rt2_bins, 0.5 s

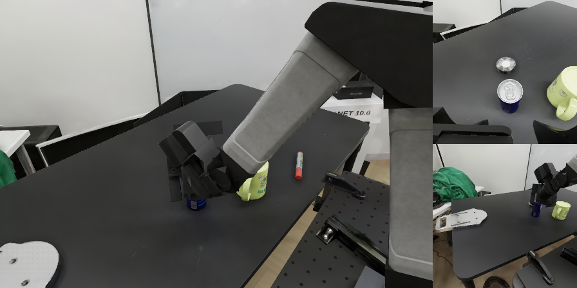R 410 -7 111, 67 -49 -56, -60 -80 -1, 74. Camera 72 304 540, 56 -62 -55, -74 -67 0

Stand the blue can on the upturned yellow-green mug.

0 128 128 128 128 128 128 0
